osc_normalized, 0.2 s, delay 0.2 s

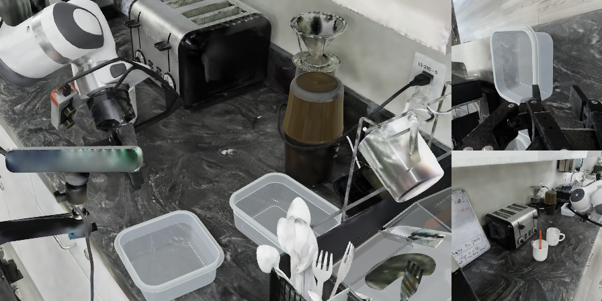R 421 -301 90, -12 -77 -63, 10 62 -78, 38. Camera 91 -1063 761, 45 66 -59, 83 -56 0

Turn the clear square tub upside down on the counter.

[-0.011, -0.033, -0.008, -0.023, 0.013, 0.008, 0.14]
